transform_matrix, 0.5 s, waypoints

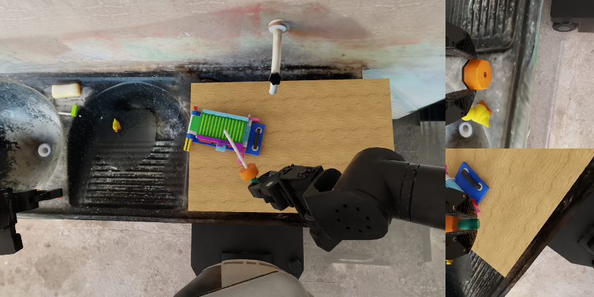R 276 -31 186, 6 37 -93, -59 76 27, 16. L 239 641 27, 14 3 -99, -11 99 1, 44. Camera 281 -5 890, 12 9 -99, 1 -100 -9
right matrix: -0.806 -0.588 0.063 0.276 -0.528 0.764 0.371 -0.031 -0.267 0.266 -0.926 0.186; gripper: 0.016
left matrix: -0.984 -0.108 0.141 0.239 -0.105 0.994 0.028 0.641 -0.143 0.013 -0.990 0.027; gripper: 0.044

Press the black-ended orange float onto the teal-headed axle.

right gripper: 0.000
left matrix: -0.984 -0.109 0.142 0.240 -0.106 0.994 0.027 0.641 -0.144 0.011 -0.989 0.064; gripper: 0.000
